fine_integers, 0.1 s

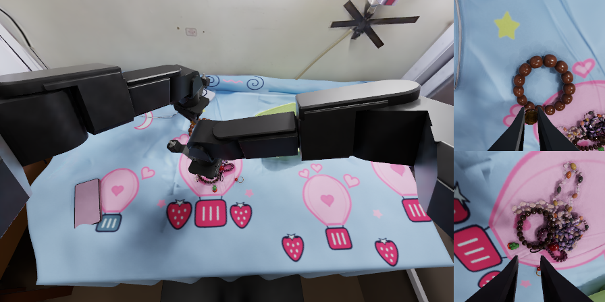R 455 72 68, 1 0 -100, 95 -31 1, 25. L 646 134 60, 0 0 -100, -45 -89 0, 14. Base. Camera 220 25 599, 49 0 -87, 0 -100 0
45499,7163,6751,25405,18418,170,2495,64584,13360,5972,30527,-7228,-9,1417,0,0,0

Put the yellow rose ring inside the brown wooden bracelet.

45406,7662,6313,25511,18358,282,2620,64582,13348,5972,30529,-7224,-8,0,-3,0,-3
